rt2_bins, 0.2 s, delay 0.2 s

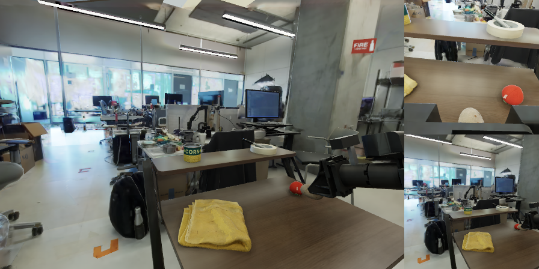R 672 -39 95, 93 9 -35, 11 -99 4, 27. Camera 361 471 342, 90 -40 -18, -40 -92 3

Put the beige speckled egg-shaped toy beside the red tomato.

0 134 109 122 129 126 107 177
